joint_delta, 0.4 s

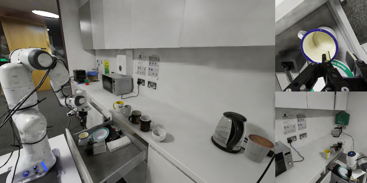R joints 12 -1 17 -158 -12 147 71, 306 155 -72, -10 -18 -98, 49 85 -21, 36. Camera 74 -788 571, 64 70 -31, 74 -67 4

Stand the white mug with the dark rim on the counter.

R496599469507430574539499
